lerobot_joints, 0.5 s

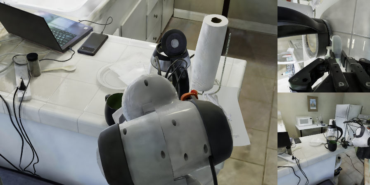R joints -20 -27 23 -165 -122 155 59, 447 -42 63, 75 -45 -48, -43 22 -88, 18. Camera -490 173 967, 76 -13 -64, -17 -99 0
{"j1.pos": -20.0, "j2.pos": -26.8, "j3.pos": 23.4, "j4.pos": -164.6, "j5.pos": -122.0, "j6.pos": 154.7, "j7.pos": 58.6, "grip.pos": 21}

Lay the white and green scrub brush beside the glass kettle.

{"j1.pos": -18.7, "j2.pos": -25.1, "j3.pos": 23.5, "j4.pos": -163.6, "j5.pos": -124.6, "j6.pos": 153.9, "j7.pos": 61.8, "grip.pos": 68}
